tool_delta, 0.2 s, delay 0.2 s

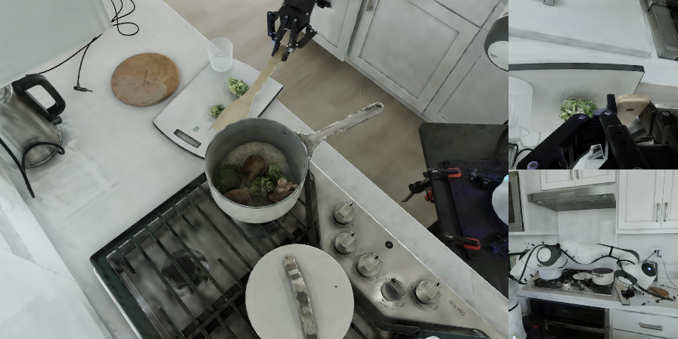R 68 702 699, -34 76 -56, 84 -2 -54, 24. Camera 774, 0 89 46, 100 0 0

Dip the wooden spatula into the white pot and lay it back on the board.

R522492528501494497476
